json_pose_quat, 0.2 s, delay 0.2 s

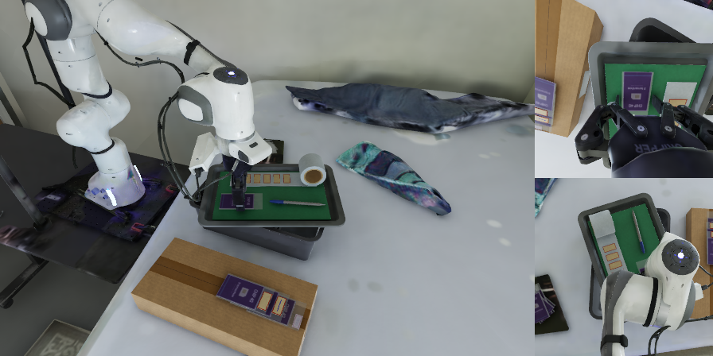R 543 -114 135, 0 0 -100, -33 94 0, 71. Camera 805 -671 714, -25 73 -64, 95 32 0
{"arm": {"position": [0.543, -0.114, 0.135], "rotation": [0.000, -0.168, 0.986, -0.001], "gripper": 0.071}}

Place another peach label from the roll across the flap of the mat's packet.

{"arm": {"position": [0.534, -0.075, 0.168], "rotation": [-0.001, -0.168, 0.986, 0.000], "gripper": 0.070}}
